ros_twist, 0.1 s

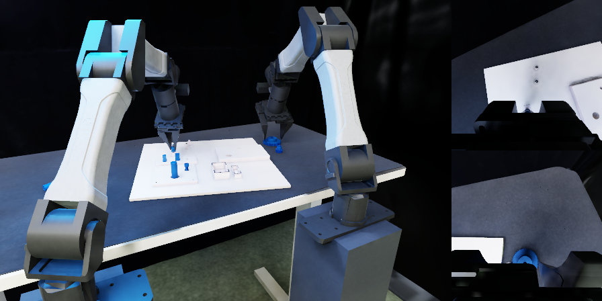R 457 -377 28, 48 -13 -87, -27 -96 0, 57. L 470 -25 45, 43 -25 -87, -50 -86 0, 10. Camera -364 195 344, 85 -40 -35, -43 -90 -1

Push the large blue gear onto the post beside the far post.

right_twist: {linear: {x: 0.000, y: 0.000, z: 0.000}, angular: {x: 0.00, y: 0.00, z: 0.00}}
right_gripper: {position: 0.057}
left_twist: {linear: {x: 0.005, y: 0.002, z: -0.002}, angular: {x: 0.00, y: 0.00, z: 0.00}}
left_gripper: {position: 0.000}
